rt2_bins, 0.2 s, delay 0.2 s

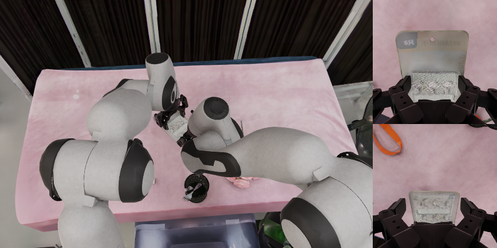R 477 47 157, 23 19 -95, -67 74 -1, 85. L 554 114 124, -13 -12 -98, 66 -75 0, 75. Camera -13 54 1158, 47 1 -88, 0 -100 -1

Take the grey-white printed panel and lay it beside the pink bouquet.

0 129 128 128 128 128 128 0 128 128 128 128 128 128 59
